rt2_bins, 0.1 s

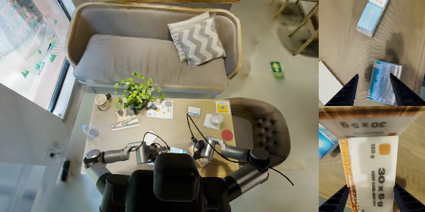R 226 -265 64, 2 2 -100, 55 -83 0, 75. L 217 35 92, 9 -40 -91, -97 -23 0, 59. Camera 69 32 1355, 38 1 -92, 3 -100 0

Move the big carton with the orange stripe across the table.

0 128 128 129 128 128 128 83 128 128 128 128 128 128 108
